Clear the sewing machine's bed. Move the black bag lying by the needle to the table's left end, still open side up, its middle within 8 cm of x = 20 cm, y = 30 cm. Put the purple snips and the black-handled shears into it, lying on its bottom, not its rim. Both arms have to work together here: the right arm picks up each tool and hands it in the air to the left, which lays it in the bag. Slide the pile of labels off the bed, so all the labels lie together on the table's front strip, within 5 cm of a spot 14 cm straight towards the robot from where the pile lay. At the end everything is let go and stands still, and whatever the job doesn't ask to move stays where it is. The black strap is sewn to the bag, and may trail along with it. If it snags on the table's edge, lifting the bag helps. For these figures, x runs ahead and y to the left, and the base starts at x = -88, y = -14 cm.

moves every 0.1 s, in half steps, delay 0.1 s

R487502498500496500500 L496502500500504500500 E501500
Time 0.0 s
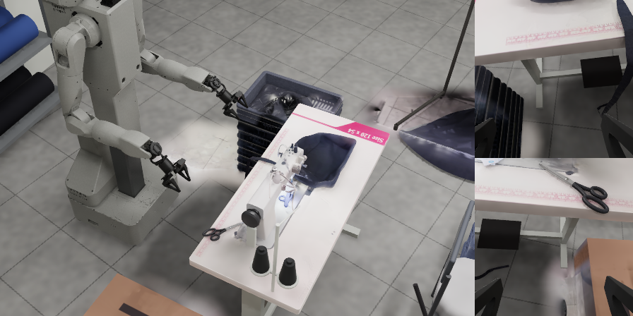C546 R437999700566562458455488411089e306986777 L504999828572562470451515414089e368986893 E500547

R476506492501490502500 L490504494501510502500
R448514487502482504495 L483504493504518503500
R426516475501476506495 L477508494506524503500
R439512473497484506500 L482506500505518502500
R439514473497484506494 L483508502505518502500
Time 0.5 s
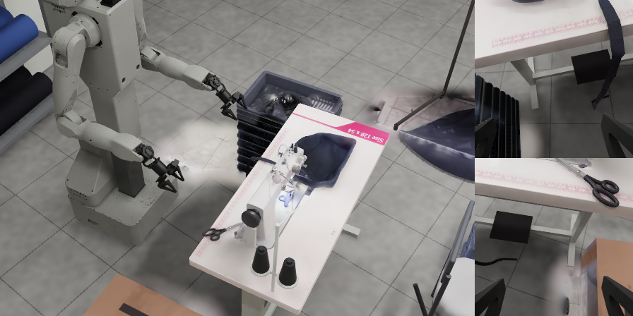C546 R427999698570564469468489406084e295984770 L501999827566564461439516422089e371985901 E500547

R438514485502478504494 L477508494505522504500
R429514490503472505500 L472508490505526504500
R412522474500474509493 L477506499506526503495
R414518468499474507493 L477508499506526503495
R421518474501474506500 L476506497506526503500
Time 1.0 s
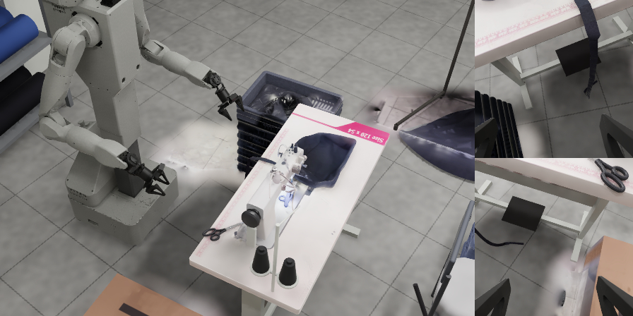C546 R412999697575565487489492401071e278977758 L496999825555568451424515437084e376982913 E500547

R419522479501474506494 L475506495504526503500
R418522477501474506494 L475506495504528503500
R418520477500474509500 L478506496506526503500
R418520477500474509494 L478506498506526503500
R420518476501474506494 L481502494505526502500
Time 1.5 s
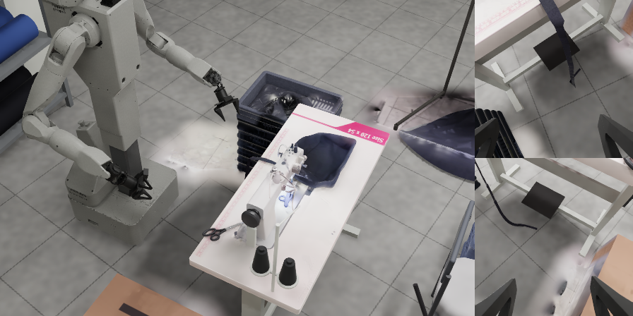C546 R396999695574567504511494401063e265968748 L489999824541572443412514454084e382977922 E500547

R420520476501476506500 L480504497505526502500
R418520477502474508493 L478508498506526503494
R419518479504474507493 L480508497506526503494
R422516475501476506500 L483506498505526502500
R426516475501476506496 L478504496505532502500
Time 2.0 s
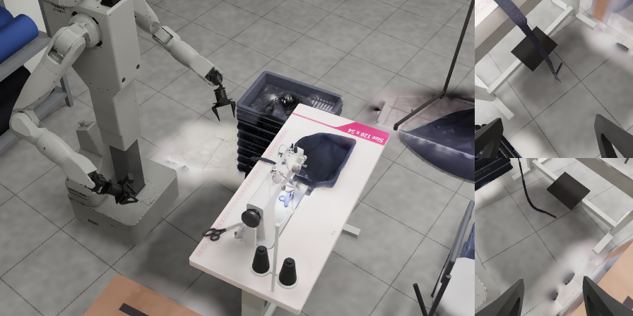C546 R378999692569568523533498406051e257958739 L482999822524575438404512476078e390972929 E500547

R427516482501476506500 L470508495506536503500
R447512480500484504500 L470508495509538504500
R466508486500490504500 L475506495508538503500
R486502490 L474504493506538503494
R494498492 L474504493506538503494
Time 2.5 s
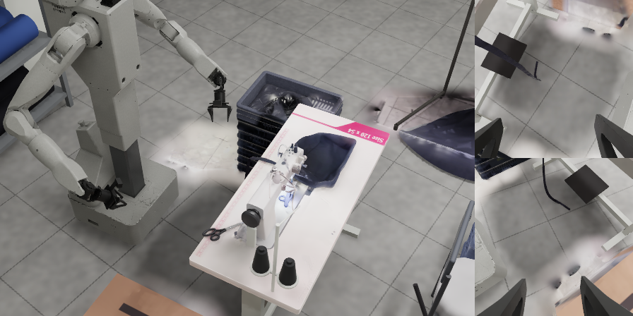C546 R366999689563570533547499412047e254952734 L473999820500578438401507510076e400966933 E500547

R497498495 L487504498505522502500
R497500495 L491502496504518500500
R497500495 L484504495504522503500
R497498495 L476510497505526504500
R498500496 L494502497503514501500
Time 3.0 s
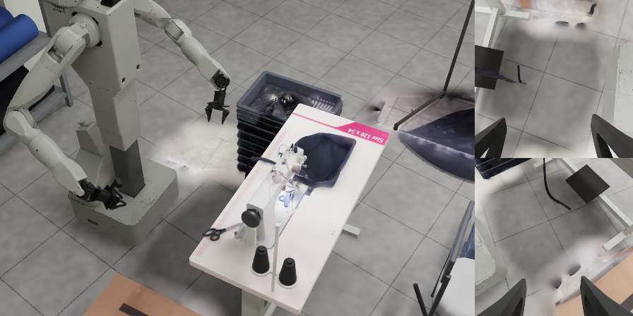C546 R366999689563570533547500412047e254952734 L466999818481580444406503534072e407963931 E500547

L498498496502510499500
L490504498503512501500
L485506497504516503500
L487506496503514501500
L491502496503512501500
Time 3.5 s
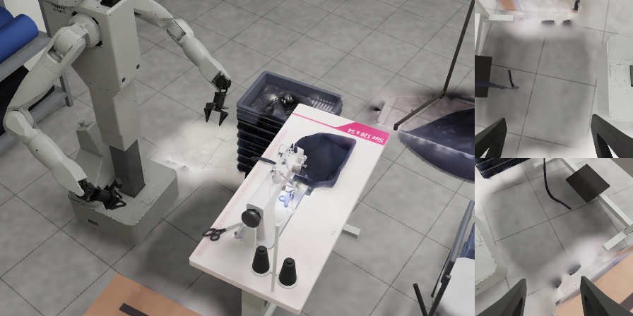C546 R366999689563570533547500412047e254952733 L464999818476581447410501543072e410963930 E500547

L491502496503512501500
L494502497503508501500
hold
hold
L497504499
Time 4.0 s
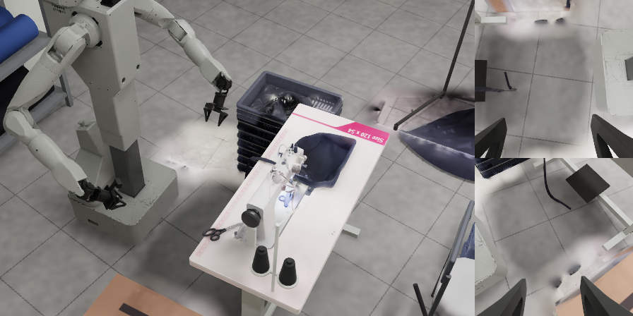C546 R366999689563570533547500412047e254952733 L463999818472582449413500548072e412962929 E500547

L497504499
hold
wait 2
B505501501
B510501501
B515502500
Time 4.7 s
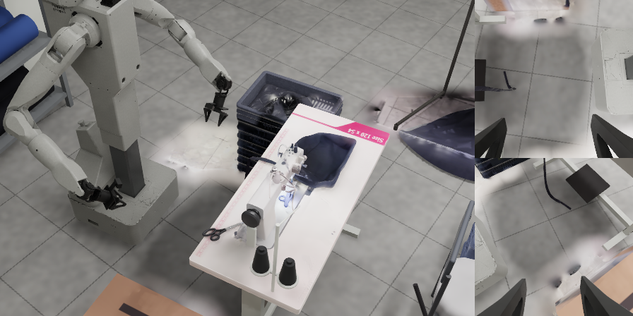C546 R366999689563570533547500412047e255952733 L463999818472582450413500549072e413962928 E500547

B518502500
B520503500
B520503500
B520504500
B520504500
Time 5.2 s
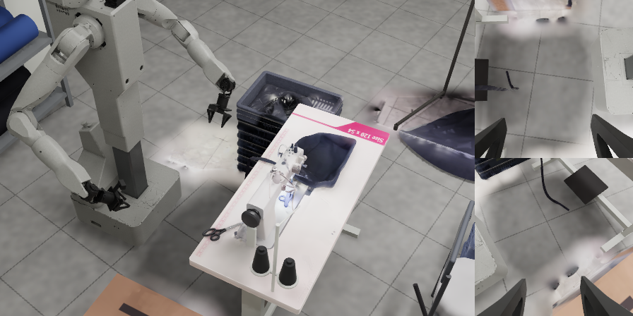C546 R371999686563570533547500412047e259952731 L468999816472582450413500549072e417962927 E500547

B520504500
B520504500
B520503500
B520503500
B520503500
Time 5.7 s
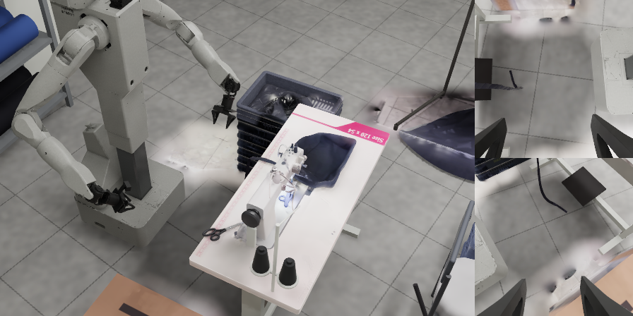C546 R377999684563570533547500412047e265952729 L474999813472582450413500549072e423962924 E500547

B519504500
B519504500
B519504500
B520504500
B520503500
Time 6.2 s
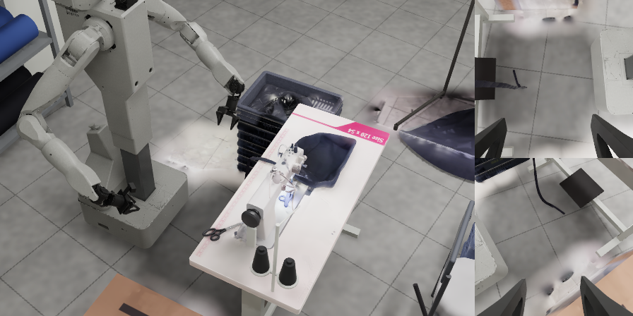C546 R383999682563570533547500412047e272952726 L481999811472582450413500549072e430962922 E500547

B520503500
B520503500
B520504500
B520504500
B520504500
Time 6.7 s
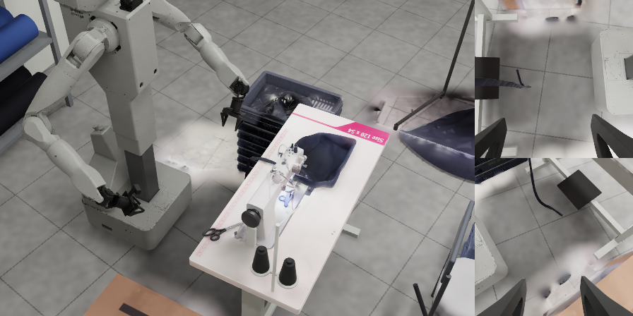C546 R389999680563570533547500412047e277952724 L486999809472582450413500549072e435962920 E500547

B520504500
B520504500
B520504500
B520503500
B520503500
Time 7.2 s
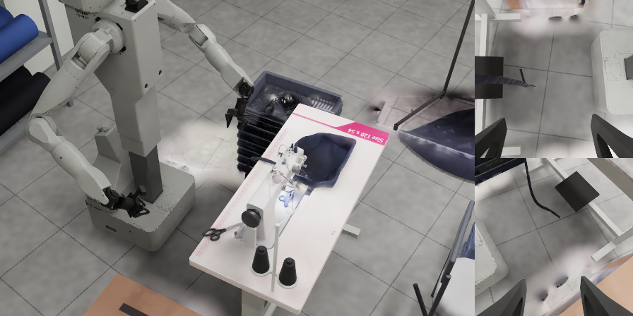C546 R395999677563570533547500412047e284952722 L493999807472582450413500549072e442962917 E500547

B520503500
B519504500
B519504500
B519504500
B520504500
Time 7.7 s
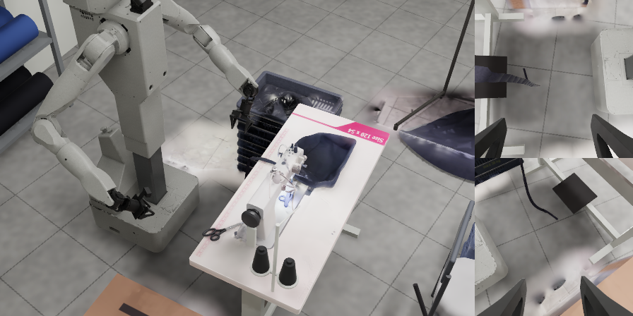C546 R401999675563570533547500412047e289952720 L499999804472582450413500549072e448962915 E500547

B520503500
B520503500
B520503500
B520504500
B520504500
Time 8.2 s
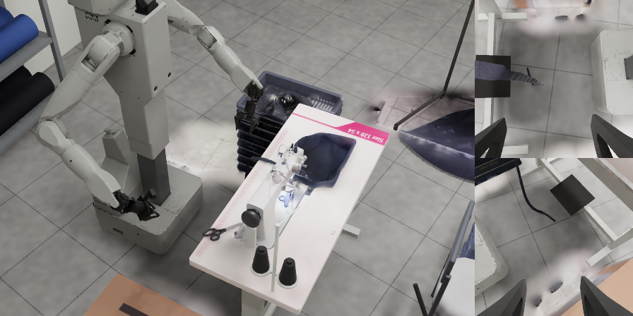C546 R407999673563570533547500412047e295952718 L504999802472582450413500549072e453962913 E500547

B520504500
B520504500
B520504500
B520504500
B520504500
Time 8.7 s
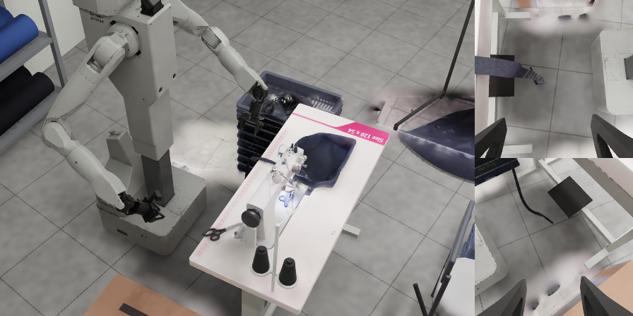C546 R413999671563570533547500412047e301952715 L511999800472582450413500549072e460962911 E500547

B520503500
B519503500
B519503500
B519504500
B520504500
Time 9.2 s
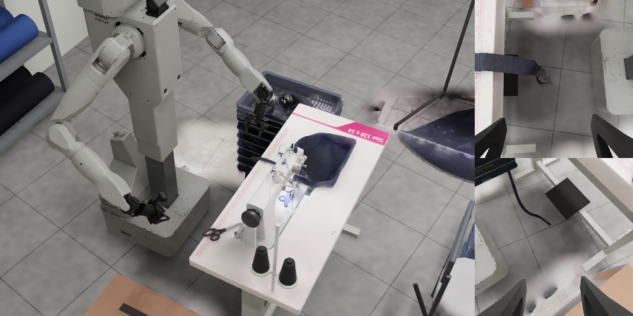C546 R418999669563570533547500412047e307952713 L516999798472582450413500549072e465962909 E500547

B520504500
B520504500
B520503500
B520503500
B520503500
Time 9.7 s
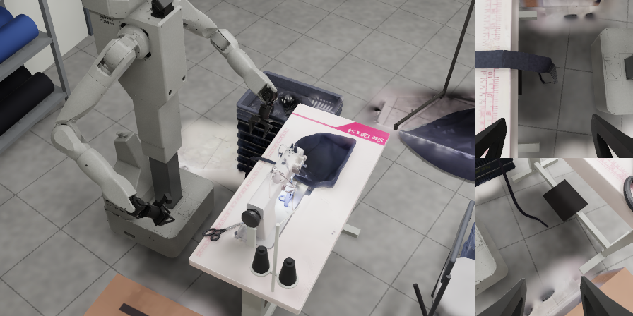C546 R424999666563570533547500412047e313952711 L522999796472582450413500549072e471962907 E500547

B520504500
B520504500
B520504500
B520504500
B520504500
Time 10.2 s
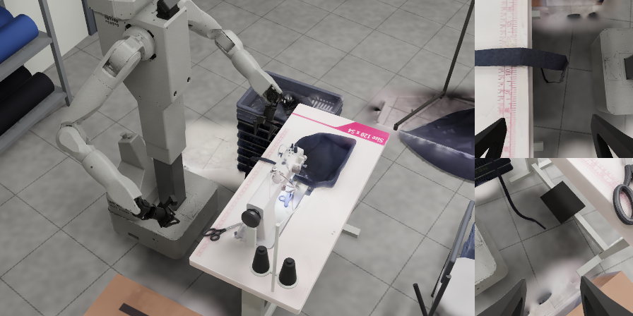C546 R431999664563570533547500412047e319952709 L529999793472582450413500549072e478962904 E500547

B520503500
B520503500
B520503500
B519504500
B519504500
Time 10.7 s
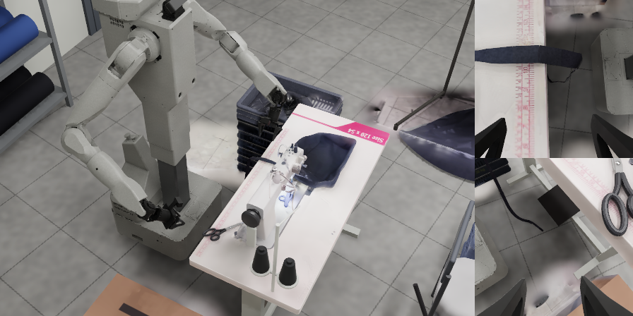C546 R437999662563570533547500412047e325952706 L535999791472582450413500549072e484962902 E500547

B519504500
B520504500
B520504500
B520503500
B520503500
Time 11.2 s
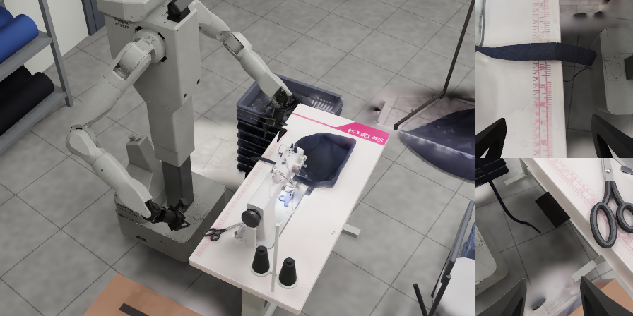C546 R442999660563570533547500412047e331952704 L540999789472582450413500549072e489962900 E500547

B520503500
B520504500
B520504500
B520504500
B520504500
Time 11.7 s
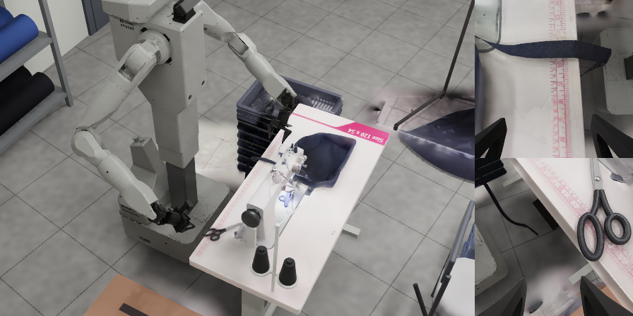C546 R448999657563570533547500412047e337952702 L546999787472582450413500549072e495962898 E500547

B520504500
B520503500
B520503500
B520503500
B520504500
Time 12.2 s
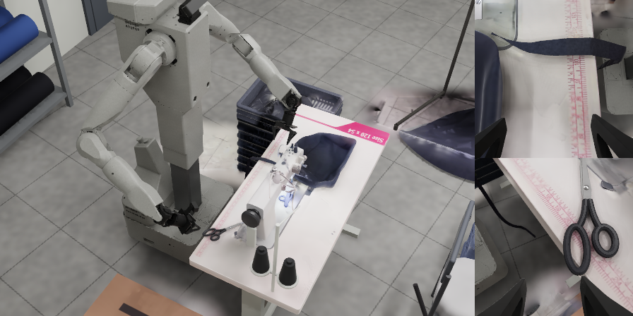C546 R455999655563570533547500412047e343952700 L552999784472582450413500549072e501962895 E500547

B519504500
B519504500
B519504500
B520504500
B520503500
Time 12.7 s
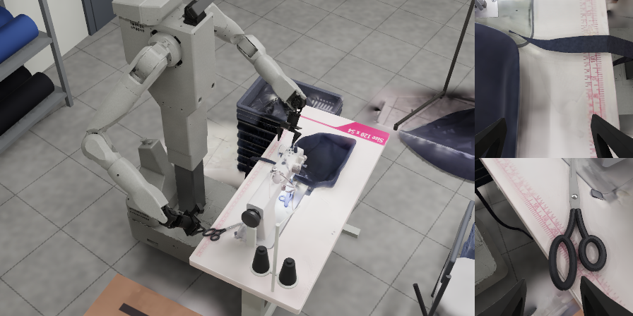C546 R460999653563570533547500412047e348952698 L558999782472582450413500549072e507962893 E500547

B520503500
B520503500
B520504500
B520504500
B520504500
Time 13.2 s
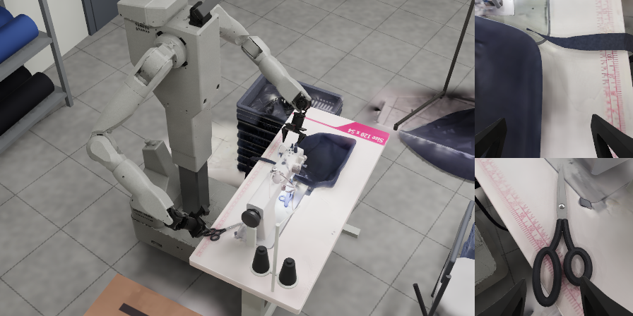C546 R466999651563570533547500412047e354952695 L564999780472582450413500549072e513962891 E500547

B520504500
B520504500
B515503500
B510502500
B505502500
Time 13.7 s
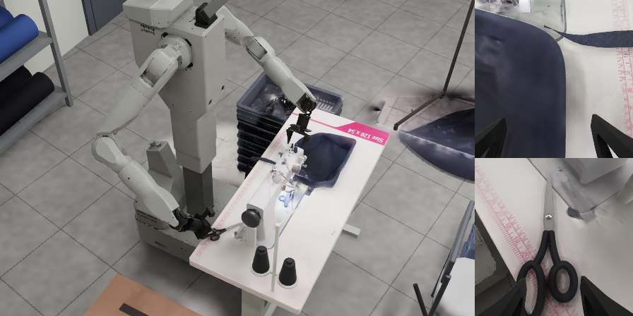C546 R472999649563570533547500412047e360952693 L570999778472582450413500549072e518962889 E500547

hold
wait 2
R508506507 L495510503
R515512512 L488520504
R534524527 L484538504
R549532533 L479554502498500501500
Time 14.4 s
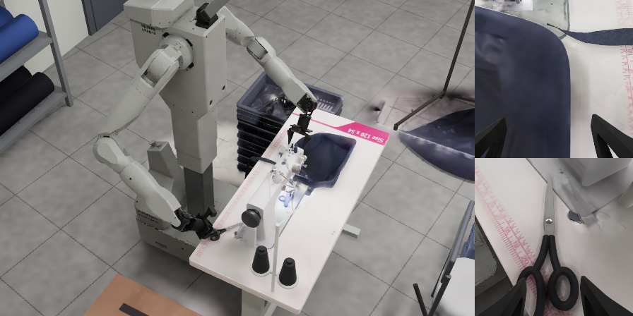C546 R475999650562571533548500412047e363954694 L570999779473582450413501549072e518963888 E500547

R554534535 L480558497
R551534532501504497500 L482552491
R536530517 L490534489500502500460
R524528512 L495518491500500500460
R514522506 L500506496500500500460
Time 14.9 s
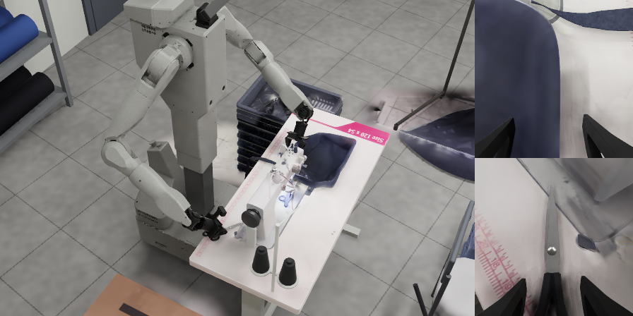C546 R484999657563570533546500411047e368959696 L566999778472582450413500549047e516966886 E500547

R510512502 L502500495497500499464
R507508501500500500460 L503498496497500499480
R502508504500500500460 L499500498500500500485
R502508499498502501468 L498502501501500502485
R498508501498502501476 L498502501501500502486
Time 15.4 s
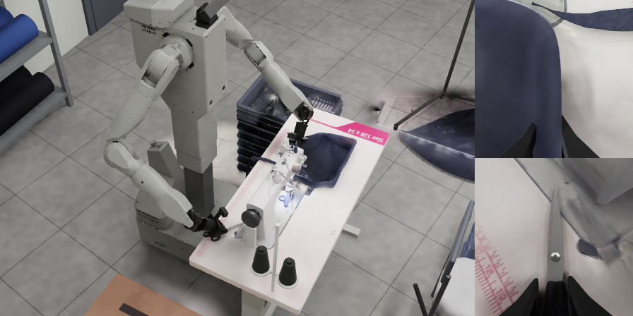C546 R486999657563570533547500412026e370961696 L567999777473582449413502550016e516966886 E500547

R496508502499500503476
R496508502499500503476
R498508501 L502500508
R496508502 L506500515
R496504502 L515496533
R496502502 L521494545
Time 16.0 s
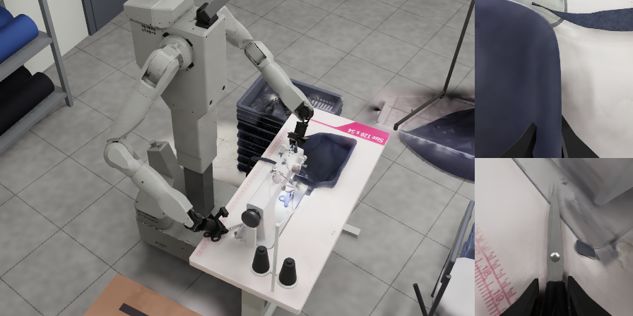C546 R486999657563570533547499412025e370961696 L568999778472581449413502550016e516965887 E500547

R499484507 L532496567
R500466513500498500490 L536502578
R498472513 L521506554
R504460525501492497490 L519510558
R509444538501488497490 L521512566
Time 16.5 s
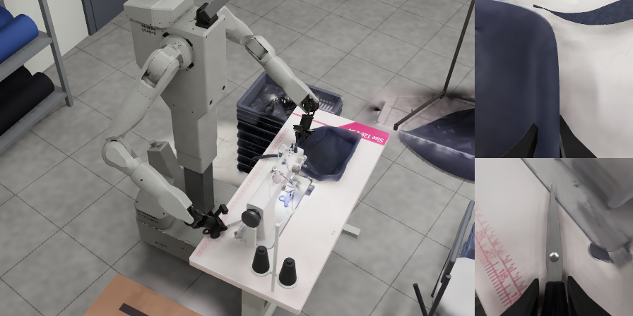C546 R485999661562571533547501412025e368960697 L575999789473581447413504550013e517961892 E500547

R513444534500488496490 L517512563
R517458541501490497490 L521512570506498503490
R522464554501488497490 L522514572505498502490
R524466560501488497490 L518514569505498502490
R533472564501488497490 L517516568506498503490
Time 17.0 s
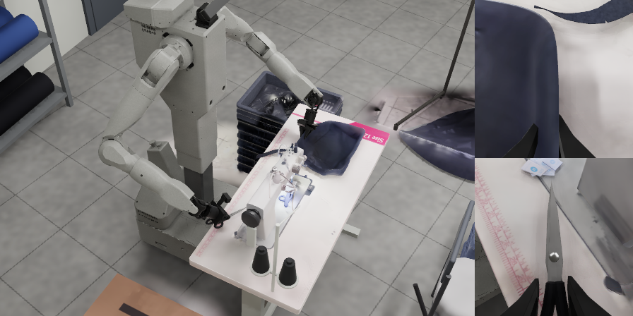C546 R489999673559571539555500417025e366958696 L582999801474580446413505550013e518958896 E500547

R537478562501488497490 L515518564506498503490
R541480566501486497490 L514518562506498503490
R534476539500492496490 L505516549508498503490
R536476538502492495490 L503518546508498503490
R537480549501490497490 L503522546506500503490
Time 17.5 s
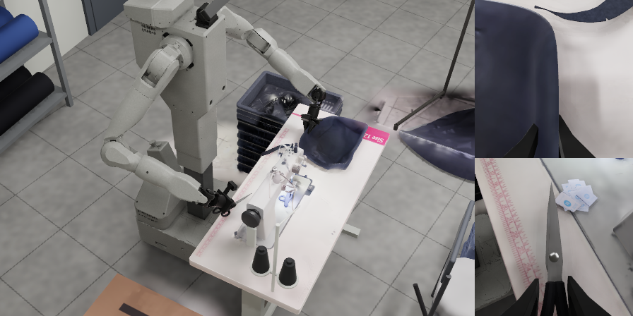C546 R494999685555571543562500421025e367959696 L586999808474580446413505549012e519956899 E500547

R545478565501488497490 L506522551506500503490
R537476549503492496490 L503520544509498504490
R536478542502492495490 L498516535509498504537
R537480549501490497490 L493518531509498504537
R546476566503488496490 L498514526505500502529
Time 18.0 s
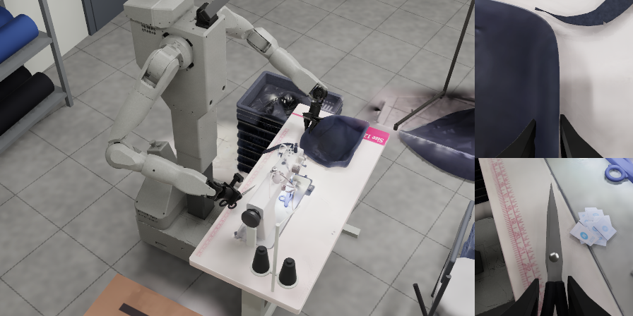C546 R501999697551572547567500426025e372962698 L588999815473581448413502549029e519955900 E500547

R536476542502492495490 L502502508499502498509
R536476540502492495490 L503496501
R536480551501490497490 L503492501
R546476566501488497490 L503490501
R537476541502492495490 L504492500
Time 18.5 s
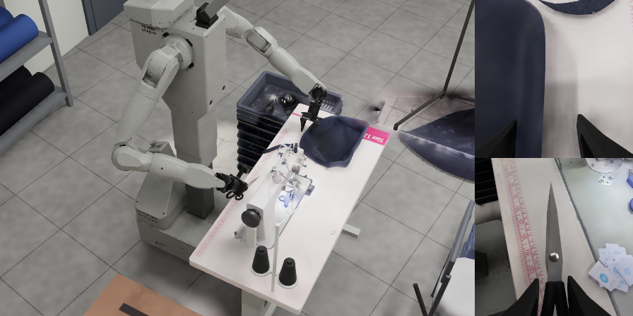C546 R508999710547572551573501432025e378965698 L587999818472582450413500549048e519955900 E500547

R536476542502492495490 L504478500
R535480550501490497490 L504464500
R543476565501486497490 L504454500
R536476540503492496490 L505470504
R538476543503492496490 L493472495
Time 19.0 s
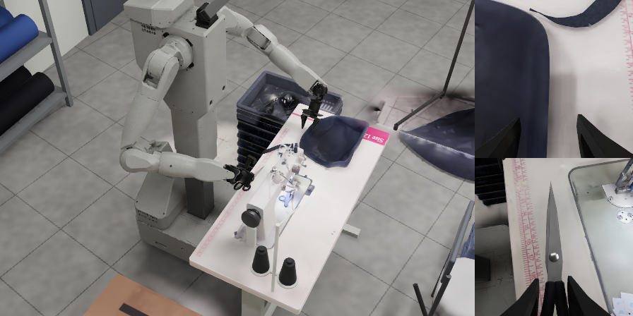C546 R516999725543572555579500439025e386970700 L588999817473582449413501549048e519952903 E500547

R538480550501490497490 L483466484498500501500
R543478565503488496490 L477458478
R536476542502494495490 L488470486
R534478543503492496490 L479476477496500497500
R535482554502490499490 L462478461496500500500
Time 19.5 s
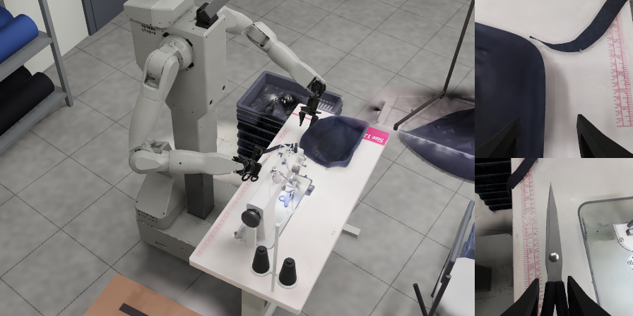C546 R523999738539571559583500444025e395974703 L584999813472581449412500548048e518951906 E500547

R544478563501488497490 L447480451494500501500
R537478541503492496490 L465486464
R532478540504492495490 L465486464494500501500
R528482540504492498490 L458482454495500503500
R531484547502492499490 L448480444494500501500
